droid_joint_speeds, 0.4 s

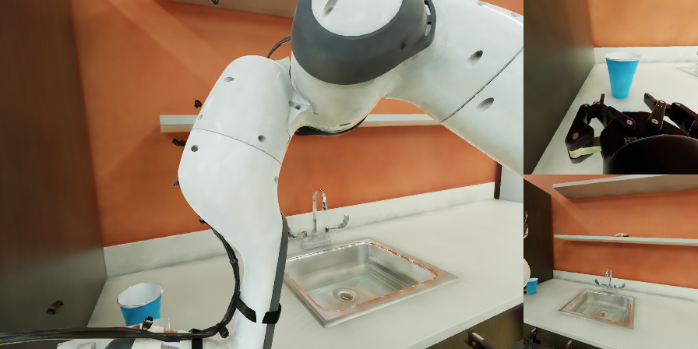R joints 44 50 26 -113 -118 98 -29, 430 502 47, 97 1 -26, 1 -100 0, 83. Camera -72 422 434, 93 -34 -13, -35 -94 -5

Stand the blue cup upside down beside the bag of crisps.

[-0.06, 0.05, -0.16, 0.22, -0.11, 0.23, -0.09, 0.00]
